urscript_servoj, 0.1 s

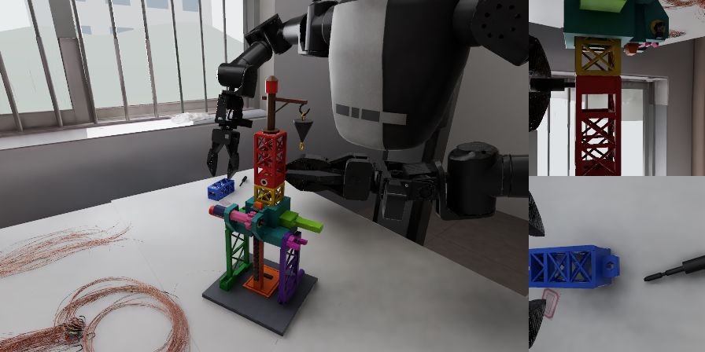R joints 84 -67 -57 -128 114 -51 -2, 219 -450 71, 24 10 -97, -38 93 0, 60. L joints 6 60 -54 -136 115 -18 -12, 316 -3 251, 66 -75 0, 0 -1 100, 13. Camera 712 435 479, -57 -73 -38, -79 61 1
servoj([1.4673, -1.1735, -0.9998, -2.2416, 1.9882, -0.8896, -0.0284]) # right
rq_move(89) # right
servoj([0.1018, 1.0456, -0.9433, -2.3800, 2.0058, -0.3169, -0.2064]) # left
rq_move(220) # left

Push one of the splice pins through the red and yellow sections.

rq_move(86) # right
servoj([0.0920, 1.0505, -0.9347, -2.3730, 2.0198, -0.3086, -0.2095]) # left
rq_move(255) # left
